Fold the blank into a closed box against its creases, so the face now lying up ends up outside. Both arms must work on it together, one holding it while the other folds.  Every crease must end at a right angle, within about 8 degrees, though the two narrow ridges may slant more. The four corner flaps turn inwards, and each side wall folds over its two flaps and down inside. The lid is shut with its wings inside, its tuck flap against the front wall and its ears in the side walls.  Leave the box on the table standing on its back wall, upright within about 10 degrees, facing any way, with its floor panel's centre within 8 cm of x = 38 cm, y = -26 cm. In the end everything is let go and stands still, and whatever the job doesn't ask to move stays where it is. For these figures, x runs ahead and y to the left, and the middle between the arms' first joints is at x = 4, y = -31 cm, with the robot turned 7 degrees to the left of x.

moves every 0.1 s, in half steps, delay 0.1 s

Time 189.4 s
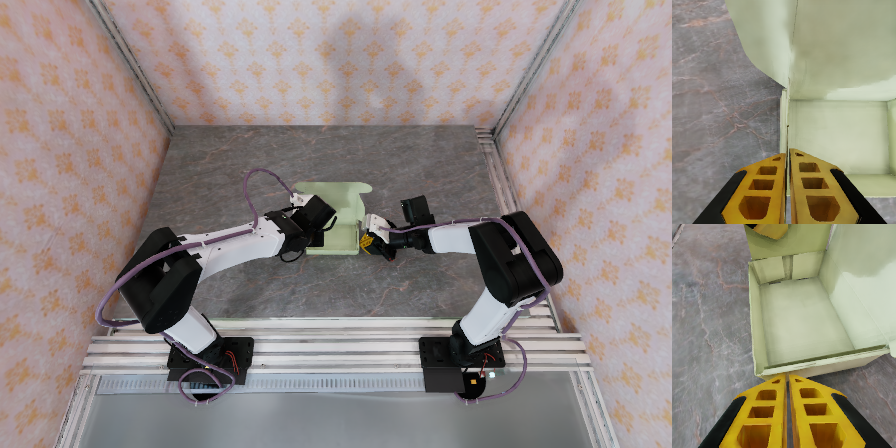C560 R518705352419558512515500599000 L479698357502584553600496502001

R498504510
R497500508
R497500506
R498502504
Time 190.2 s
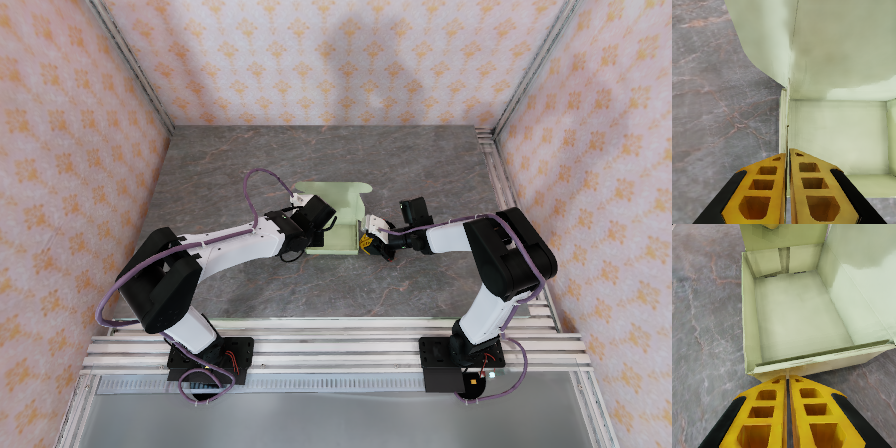C560 R517707353419558513515499599000 L478698357502584554600496502001

R500504500
hold
hold
hold
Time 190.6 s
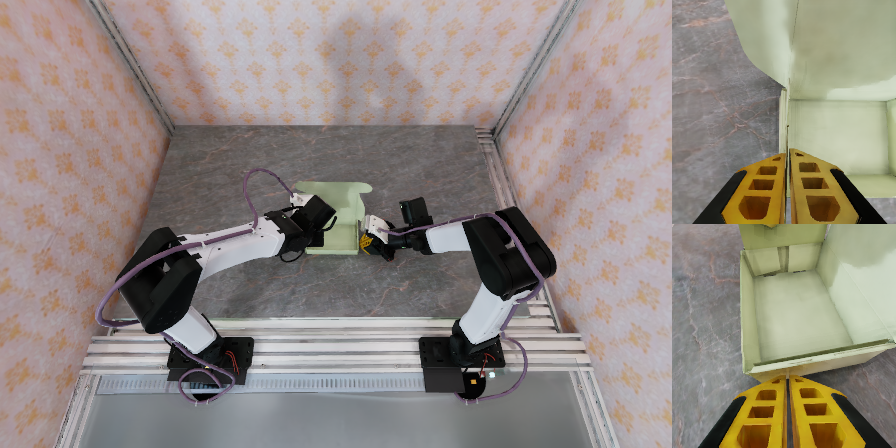C560 R517708354419558514515498599000 L478698357502584553600496502001

R500504497
R500504497
L503500500500502500514
L503500500500502500514
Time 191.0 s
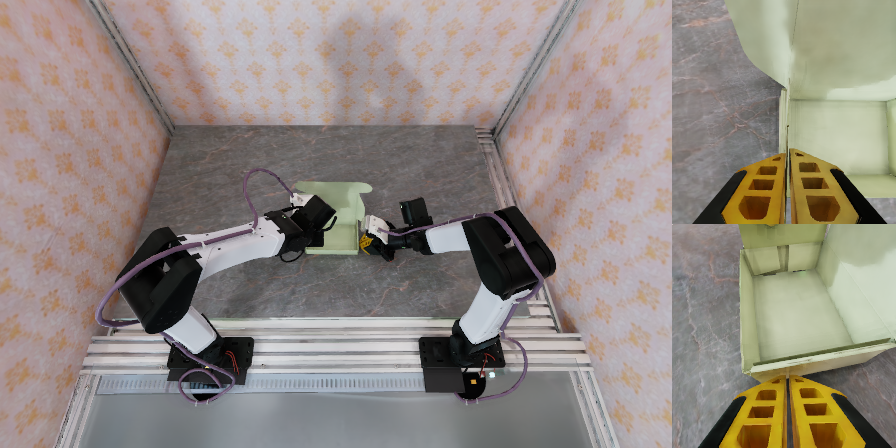C560 R517708354419558514515498599000 L479698357502585553600496502003

L501500501500500500510
hold
hold
hold
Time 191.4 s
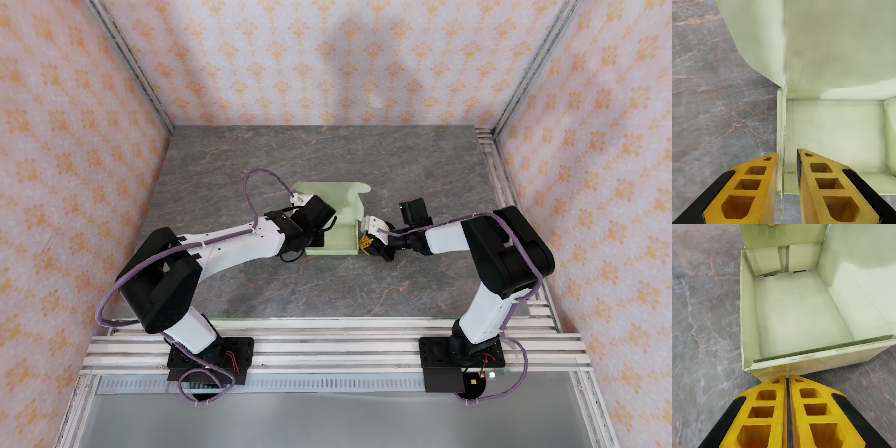C560 R517708353420558513515499599000 L479698357503585553600495502013

L499498501501500501514
L499498501501500501514
L499498501501500501508
hold
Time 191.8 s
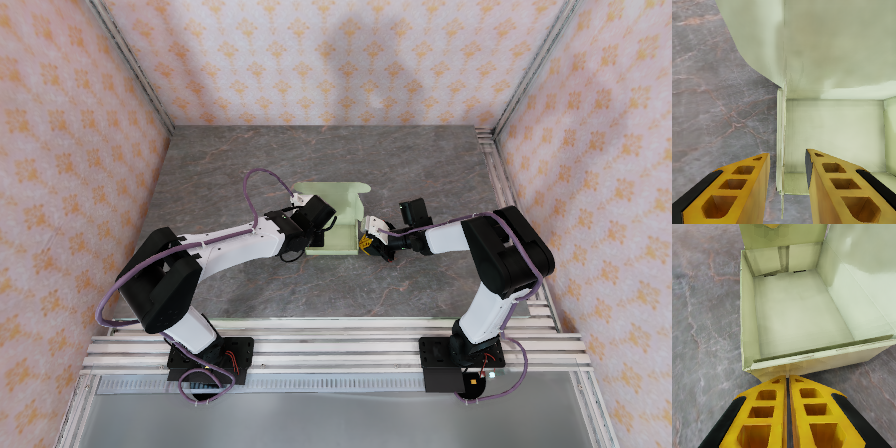C560 R517708353420558513515499599000 L479698357503585553600495502026

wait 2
R500496500 L502500496500500492500
R500492500 L507500490500502483500
R500490500 L512502483501502475500
R500488500 L516498479499504467500
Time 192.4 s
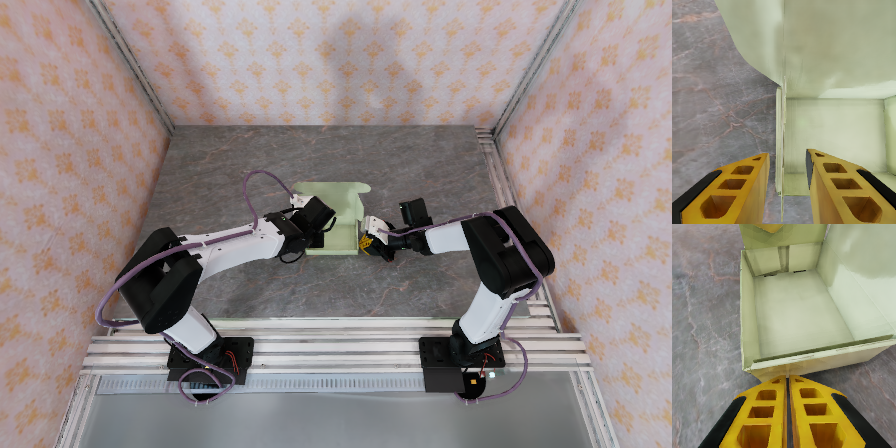C560 R517708353420558513515499599000 L479699356505585553600494501027

R500486500 L531490486502502470500
R500484500 L544490497502500476500
R500484500 L547496500500500483500
R499482501 L548504498499500487500
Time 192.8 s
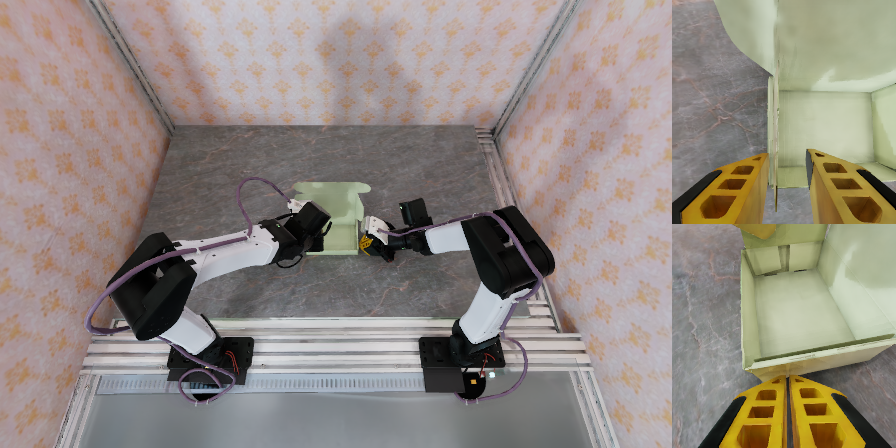C560 R518709353420558513515499599000 L481700354513584553599485500027

R499482501 L538506499499500490500
R499482501 L528500503499498490500
R499482501 L520492506500496492500
R500482503 L517490506500498492500
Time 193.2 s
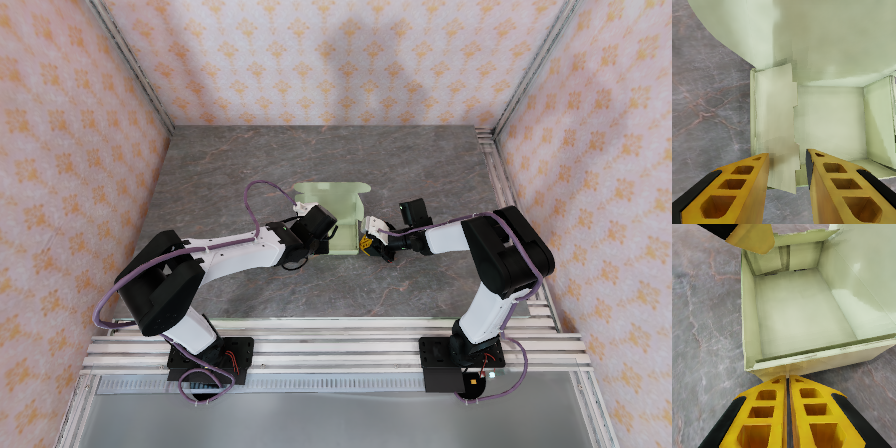C560 R518709353420558513515499599000 L485701354514584553599484500027

R498484504 L514482506500498492500
R498488504 L510476504499498493500
R498494504 L508470503500498494500
R497494506 L504470499
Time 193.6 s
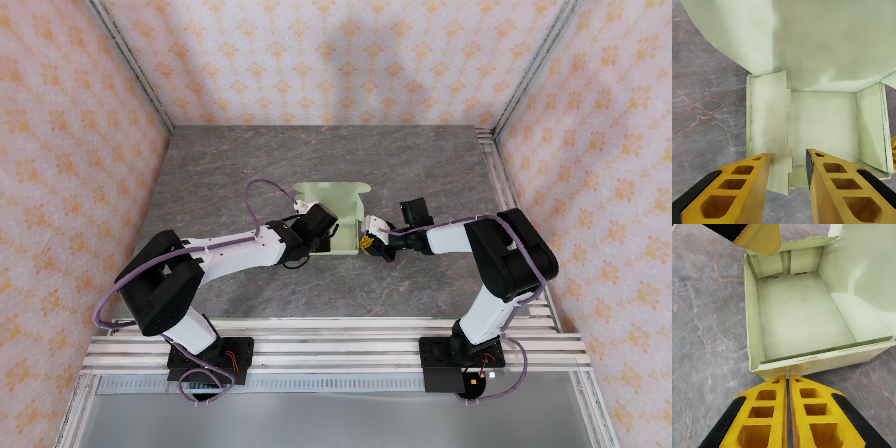C560 R518707353420558513515500599000 L486699355516583554598481500027

R497494506 L497472494
R497494506 L496472493
R497496503 L494466494
L496464496
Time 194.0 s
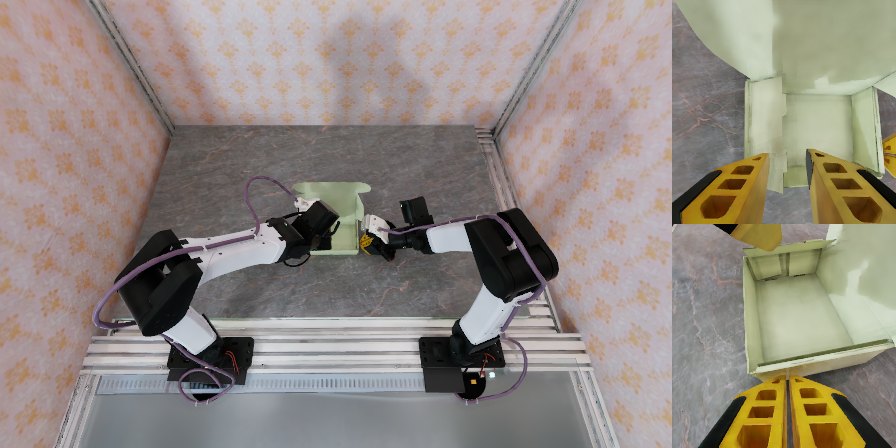C560 R517707353420558513515499599000 L486698355515583554598482501027

L496468496
L497474494
L496480493
L497480494
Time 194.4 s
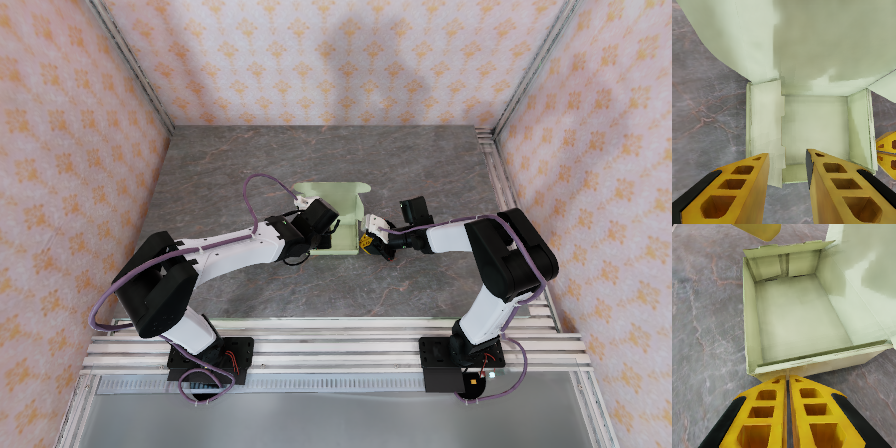C560 R517707353420558513515499599000 L486696355515583554598482501027

L499478496
L499478496
L500480497
L500488497
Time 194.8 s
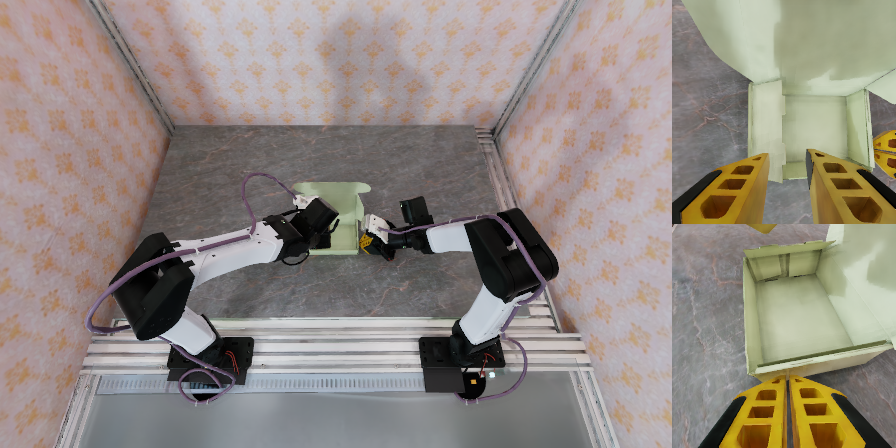C560 R517707353420558513515499599000 L486694355516583554598481501027

hold
L500504497
hold
hold
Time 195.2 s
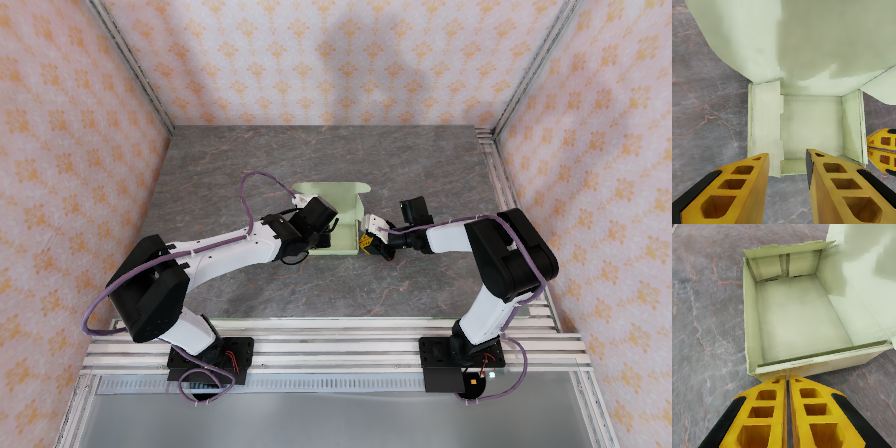C560 R517707353420558513515499599000 L486694354516583553598481501027

hold
L486504503500500511505
L470504504501498524505
L457506505502498534507
L450508506503498541505
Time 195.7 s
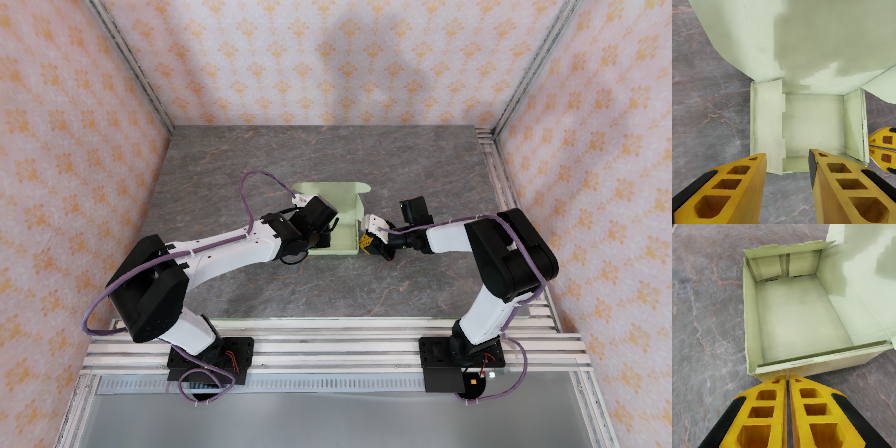C560 R517707353420558513515499599000 L485693354514584553599483501032

L450516506502498540500
L462526506501498533500
L470534506499500525500
L477538508500500520500
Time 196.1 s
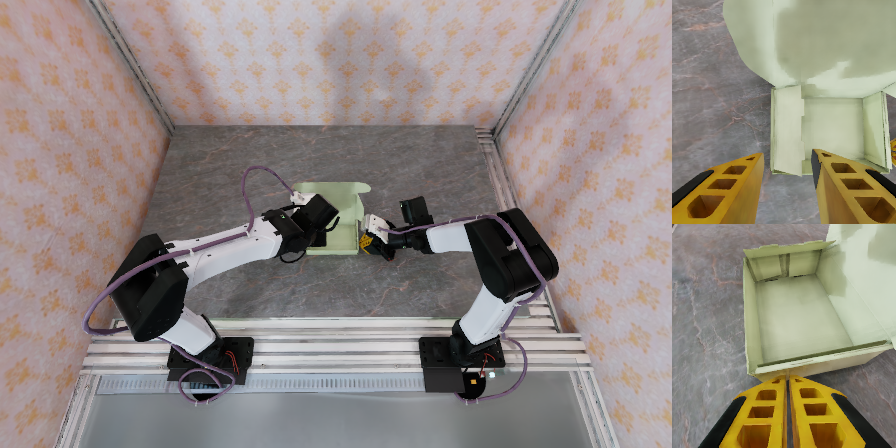C560 R517707353420558513515499599000 L481692355504584554600494503036

L481536510501500516500
L484540510501500516500
L484542510503500514500
L484538510501500513500
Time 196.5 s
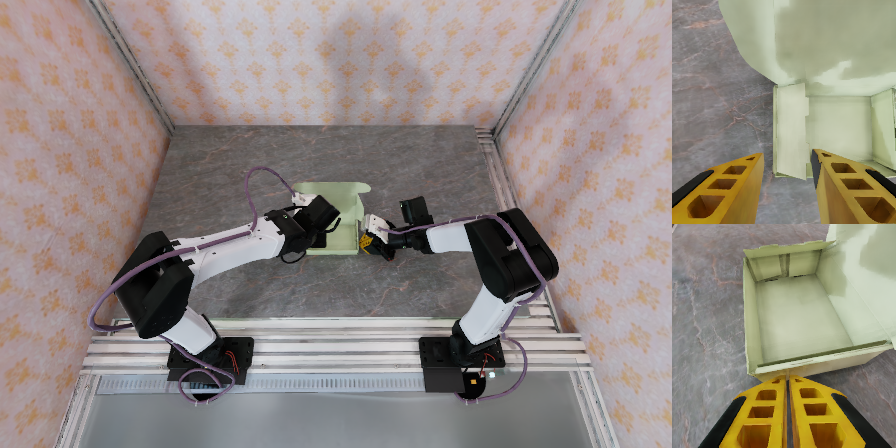C560 R517707353420558513515499599000 L480694355503585553600496502036

L483534508501500513500
L483530508501500513500
L481530507501500513500
L481530507501500513500
L481528507503500511500
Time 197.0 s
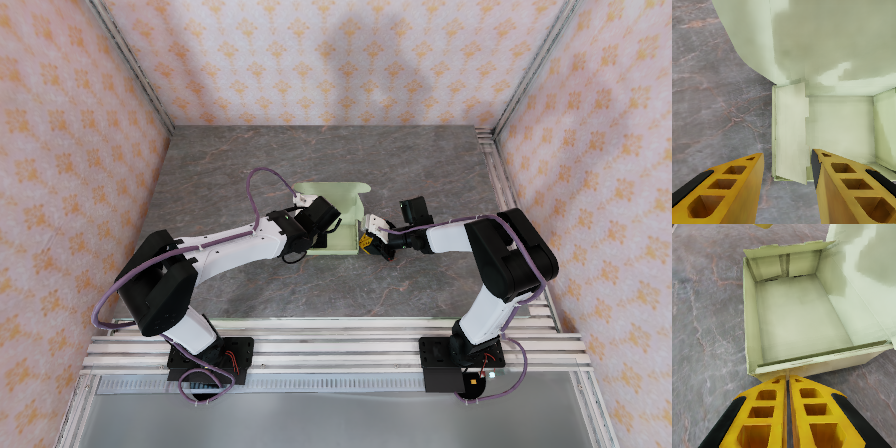C560 R517707353420558513515499599000 L481695355502585553600496502036

L483526505501500510500
L489514503501500507500
L496504504
hold
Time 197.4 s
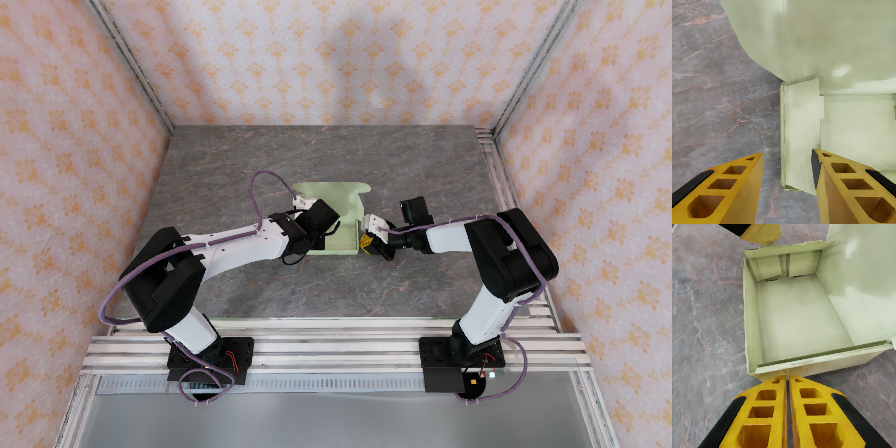C560 R517707353420558513515499599000 L478698356498584554600501502036

hold
hold
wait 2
L499508499500500500509
L500512500500500500509
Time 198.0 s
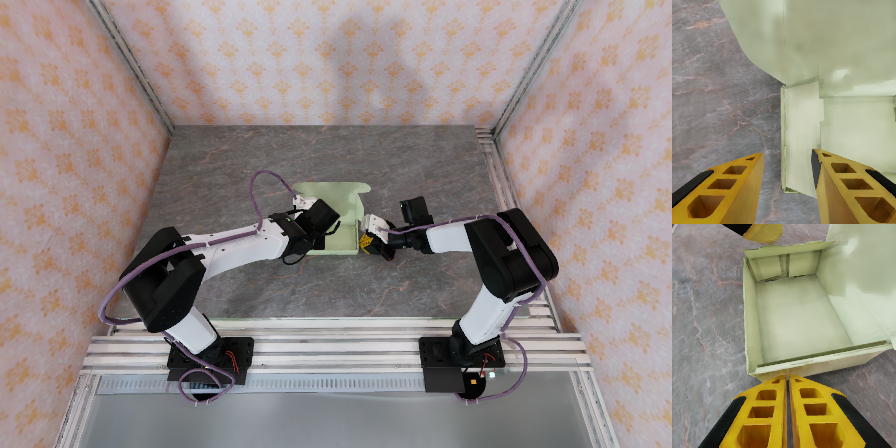C560 R517707353420558513515499599000 L478698356498584554600501501038

L500516503
L503516506
L501516507
L503512506
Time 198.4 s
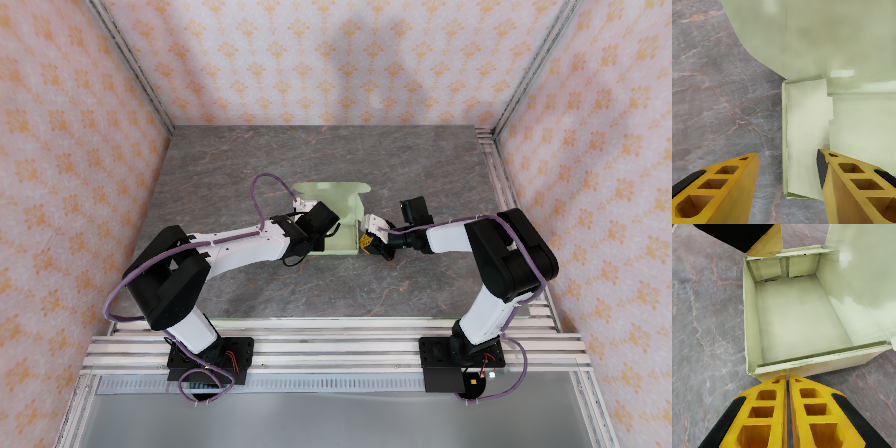C560 R517706353420558513515499599000 L478701356498584554600502501044

L503512506
L504512504
L503514506
L501516504
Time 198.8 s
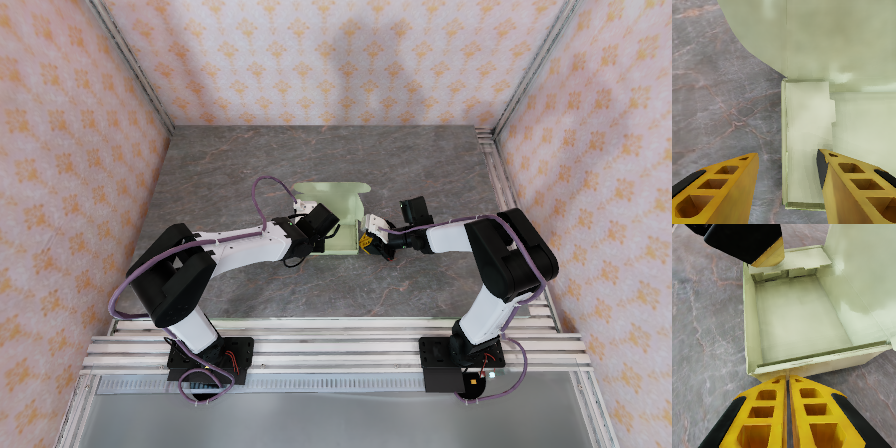C560 R517706353420558513515499599000 L478704356498584554600502502044

L503516506
L504510504
L504504504
L503498503
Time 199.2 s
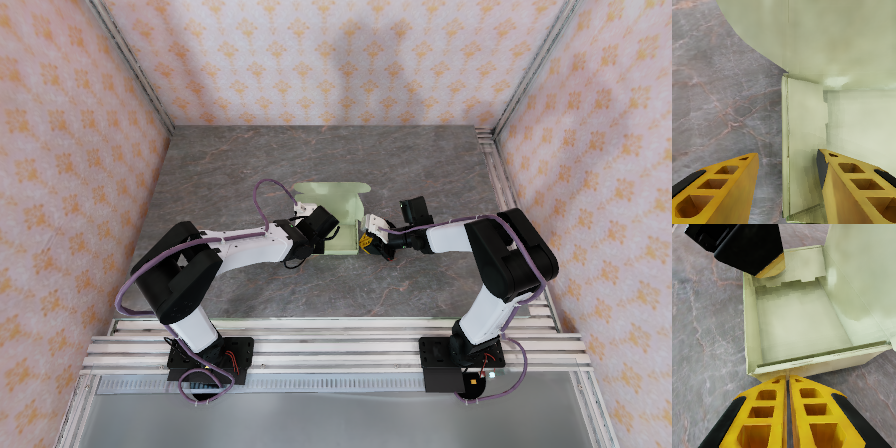C560 R517706353420558513515499599000 L478706357497584554600502502044

L503498503
hold
hold
hold
L501504501499500499482
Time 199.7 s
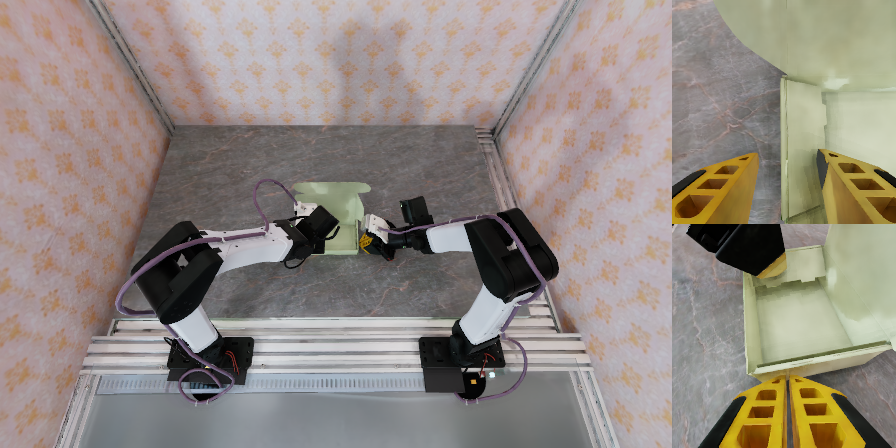C560 R517706353420558513515499599000 L478706357498584554600502502044

L500510503497500497482
L500516503497502497491
L500518500
L503514497497502497486
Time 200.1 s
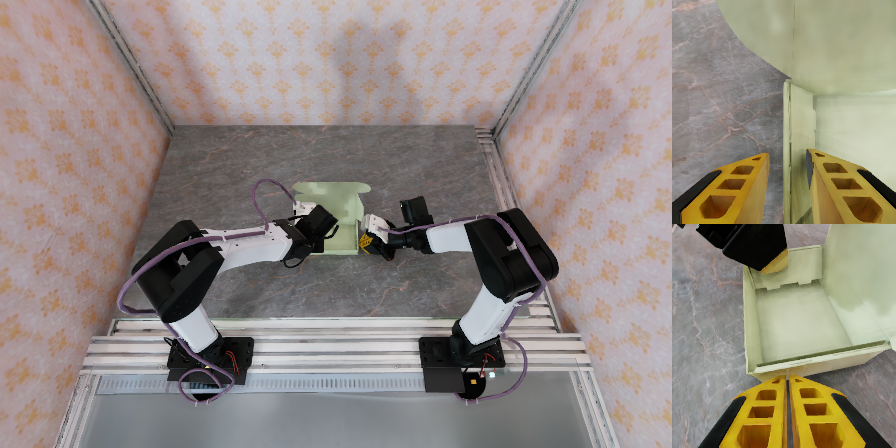C560 R517706353420558513515499599000 L477707358497584555600502502027

L507508496496502496486
L509504497497502494479
L507504496496502496486
L507506496496502496495
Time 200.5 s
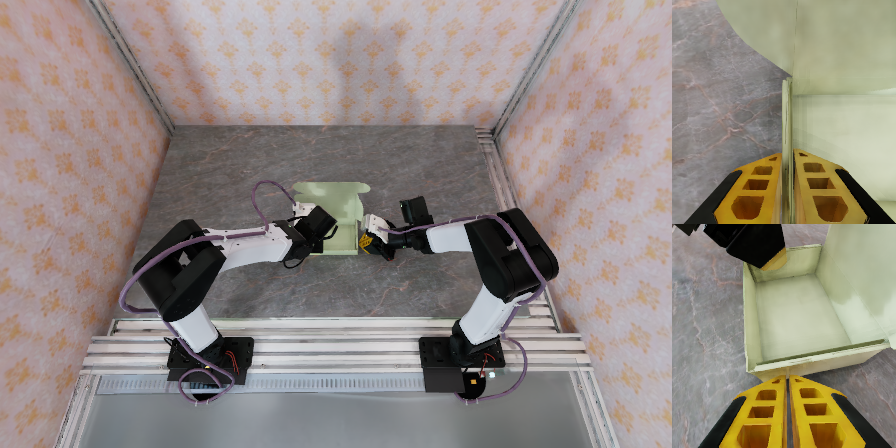C560 R517706353420558513515499599000 L477708358497584555600501502006

L507506496496502496495
L507504496497502497495
L506500494
L504502496
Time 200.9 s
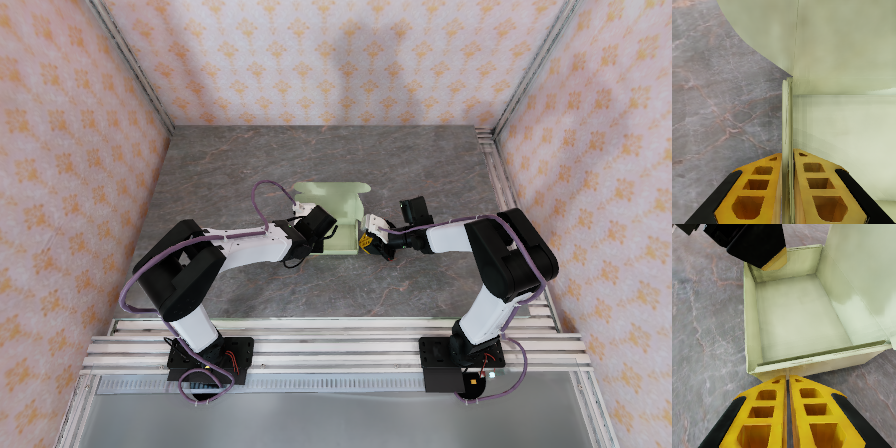C560 R517706353420558513515499599000 L477708358498584555600501502005

L504502496
L504502496
L503502494
L503502494
L503500494
L503500494
L502500496
L502500496
L502500496
L502500496
L502500496
hold
R519500493499498499500
R537498487497494497500
R532500467497508503500
R521506447498522510500
R504514432497534514500
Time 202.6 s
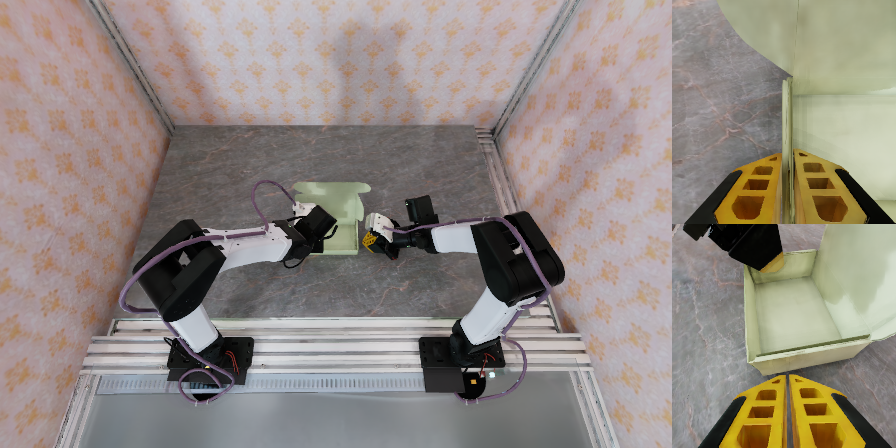C560 R521705350418555516518498598000 L477708358498584555600501502005

R493512446498542516500
R483500491505554511500
R481488521510562510500
R481484538511568509500
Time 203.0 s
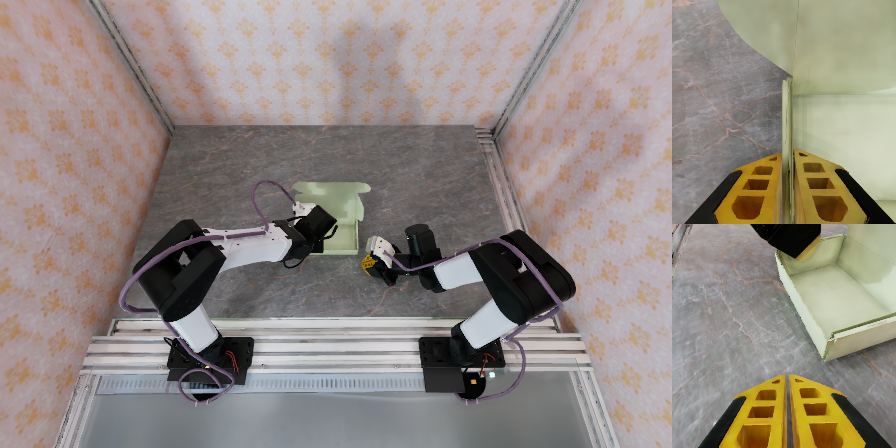C560 R518708338418553523529503596000 L477708358498584555600501502005

R488486542510572507500
R494494539507576504500
R501504535504578502500
R508514534501578501500
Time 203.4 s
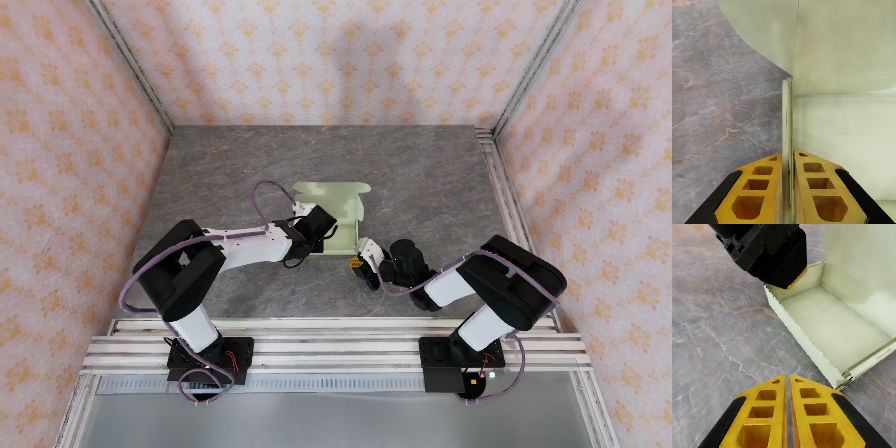C560 R508704338424547545552501586000 L477708358498584555600501502005

R518516536500578500500
R526514539501566499500
R526504547506552500500
R524502551507538499500
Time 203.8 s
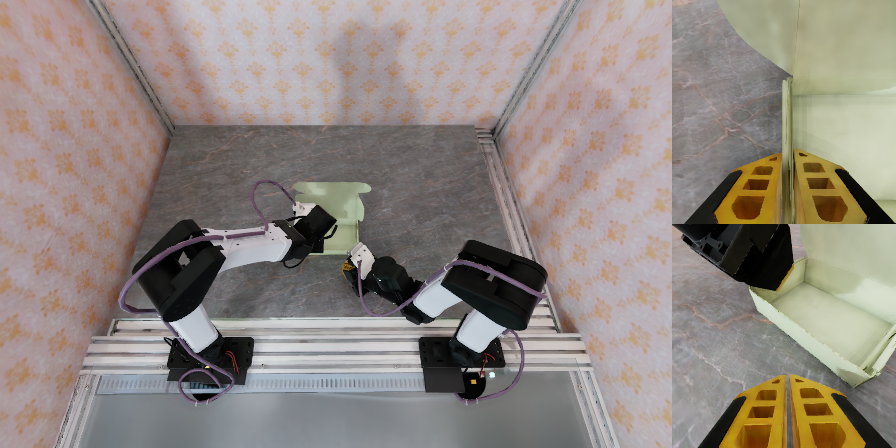C560 R506706338435548559568503573000 L477708358499584554600500502005

R522508546506528497500
R518506539504522496500
R518508536504518496500
R519508537504518496500
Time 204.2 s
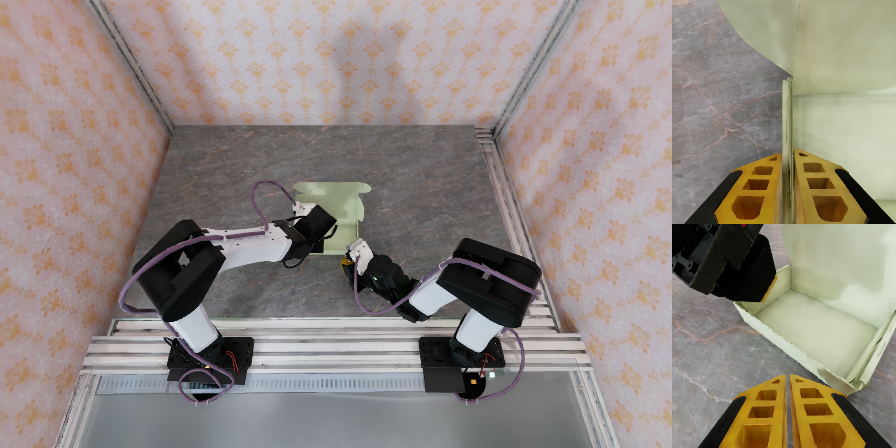C560 R506705341438547563573503569000 L477708358499584554600500502005

R523514533503516494500
R522516526502514493500
R522514520503514494500
R519514517503512494500
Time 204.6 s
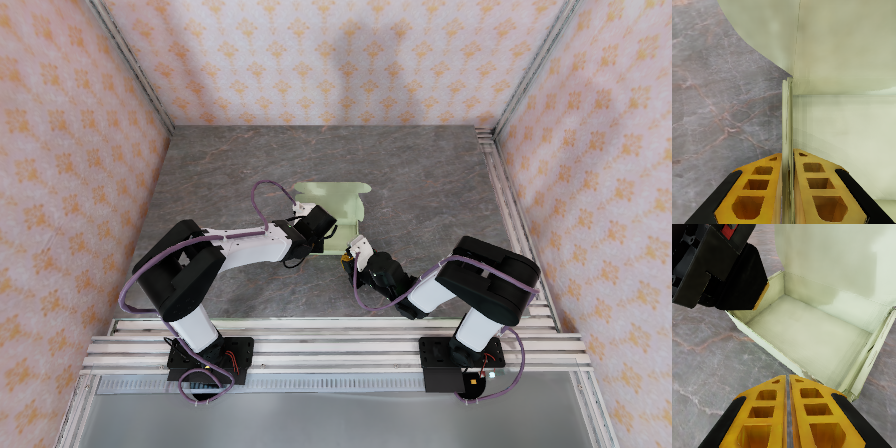C560 R506705343440546565574503567000 L477708358499584554600500502005

R519514517503512494500
R519514517502512493500
R518510516503512494500
R512502513504510496500
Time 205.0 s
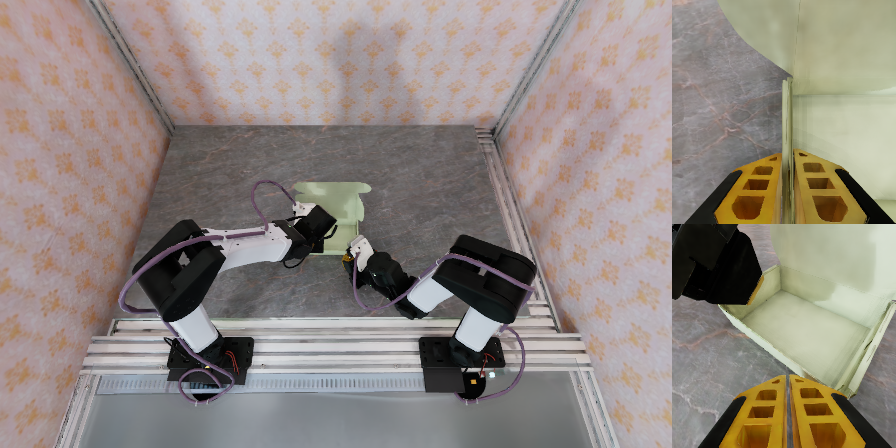C560 R508706344442548566576502565000 L477708358499584554600500502005

R508500509503506497500
R503498506
R501498504
R501498504
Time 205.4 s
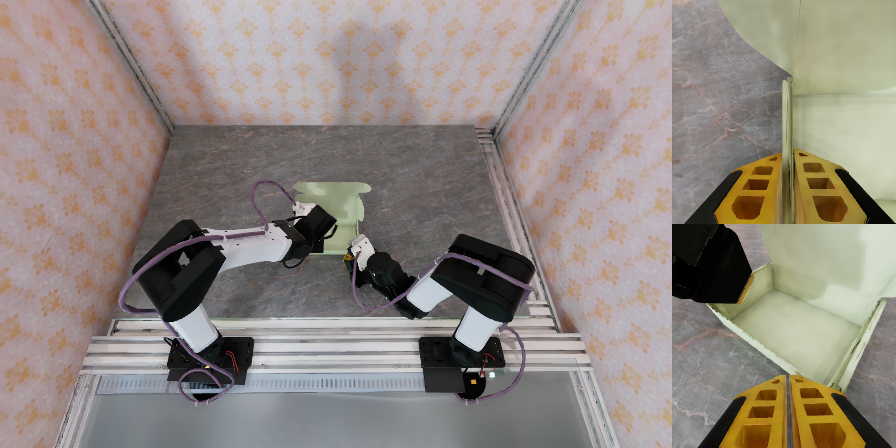C560 R508707345444548567577500564000 L477708358499584554600500502005

R501498504
R500498503
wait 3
R501498504
R500498506
R501498507
R500498508
R501498507
R501500504
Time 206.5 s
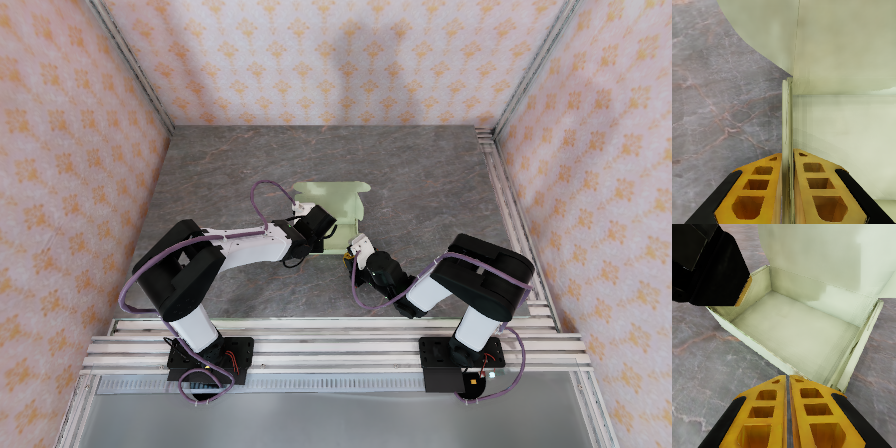C560 R508707346444548568577500563000 L477708358499584554600499503005

R503502503
hold
hold
hold
hold
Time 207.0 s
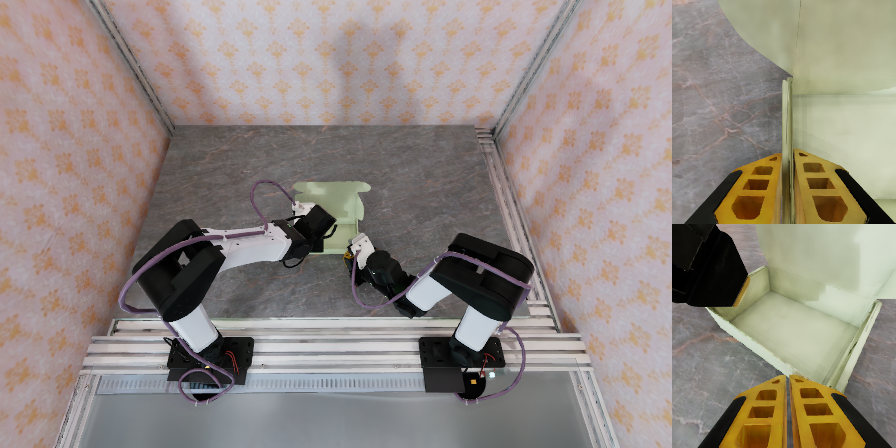C560 R508707346445548568578500563000 L477708358499584554600499503005

hold
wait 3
R506496486
R515494472500502500500
R532486472503486503500
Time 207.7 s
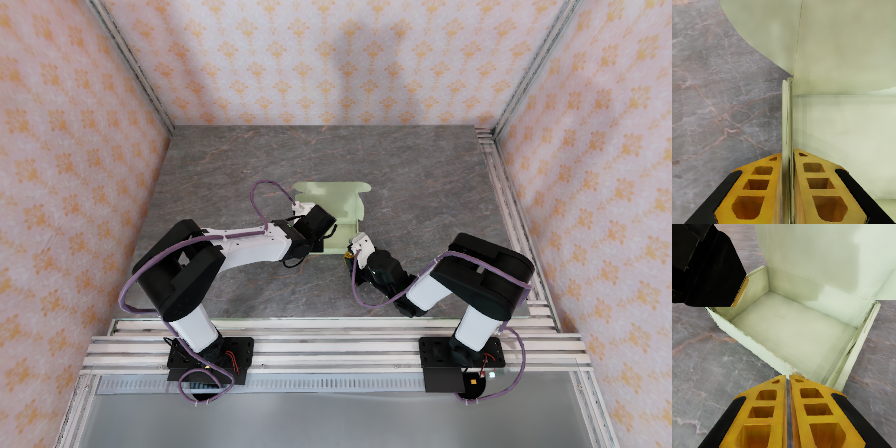C560 R509707346445548568578500563000 L477708358499584554600499502005

R547478477506472506500
R550470480507454507500
R537464475510442510500
R520456483512434513500
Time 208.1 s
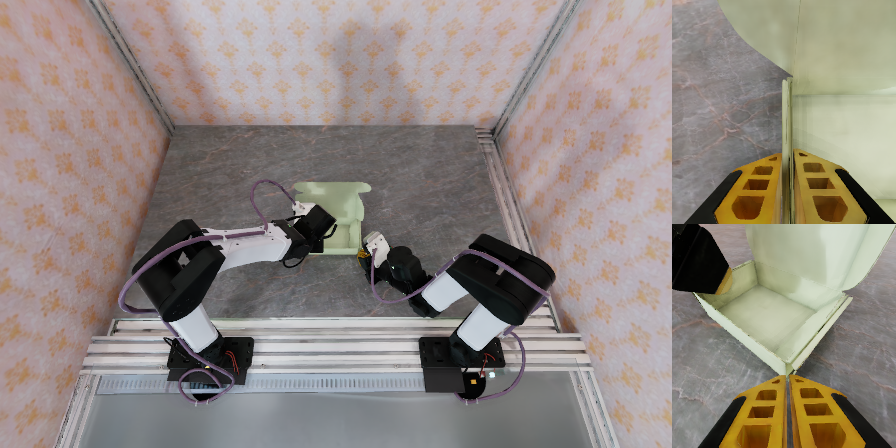C560 R520705348441547566575500567000 L477708358499584554600500502005

R502460476510424513500
R488464479507416513500
R478462485505414514500
R475466491500416514500
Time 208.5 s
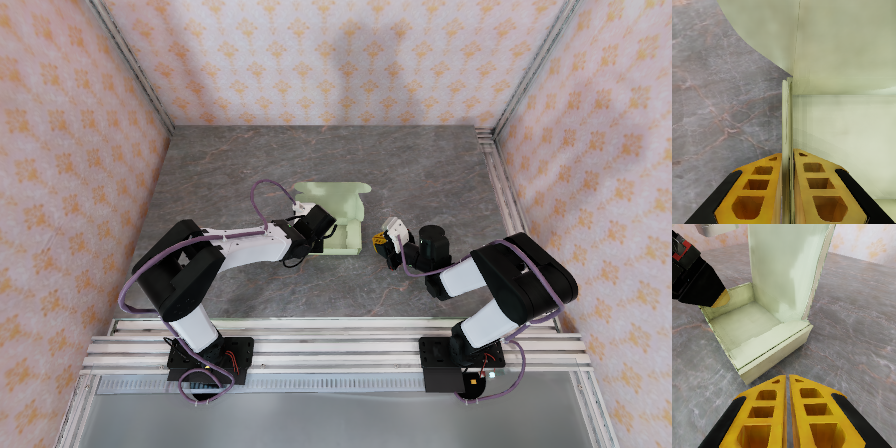C560 R527698356427538557560496580000 L477708358499584554600500501005

R476484484493418513500
R471500484484426510500
R468504487480432511500
R468510467477448511500
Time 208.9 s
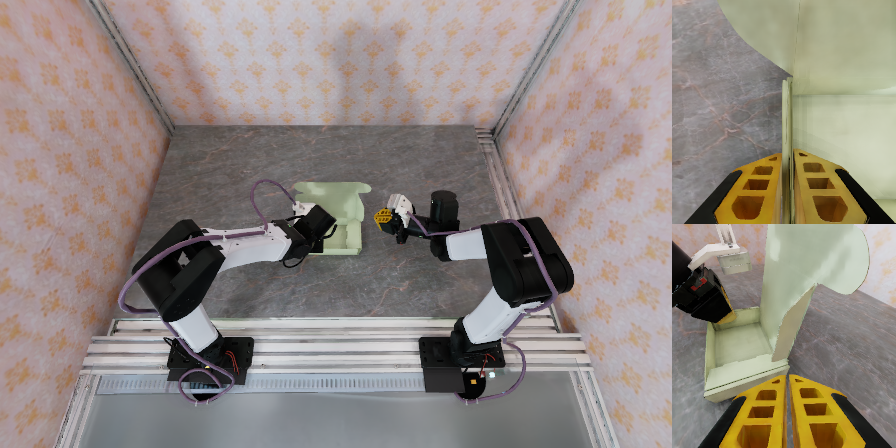C560 R526690367412531537535489593000 L477708358499584554600500501005

R474510470474454511500
R477510470473460509500
R476504484474462511500
R479504473476468509500
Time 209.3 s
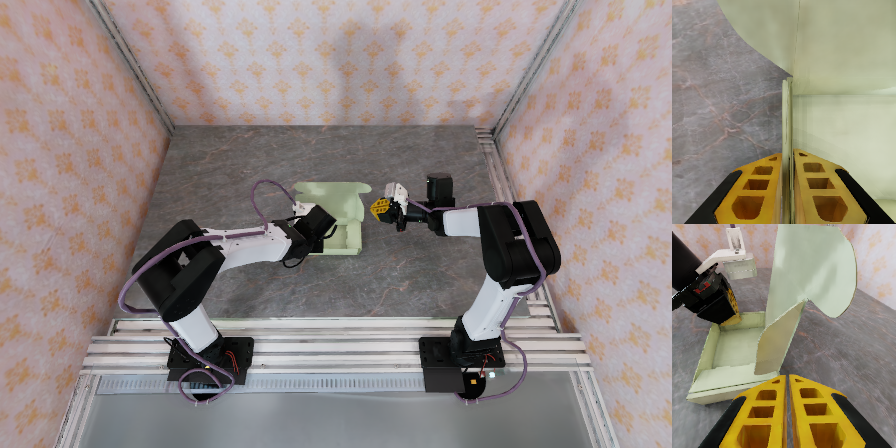C560 R524689373407530523520488597000 L477708358499584554600500501005

R473510454473474509500
R467514446473480509500
R461514448473482509500
R460512452476484509500
